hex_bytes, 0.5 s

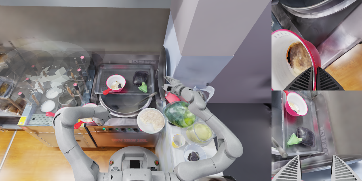R 240 998 780, -33 57 75, 13 -76 63, 70. L -316 1304 605, -38 86 35, 63 52 -59, 7. Camera 1429, 2 82 57, 100 -2 0

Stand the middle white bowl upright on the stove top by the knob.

800800800800800800682998AB365380390E9C8FFF
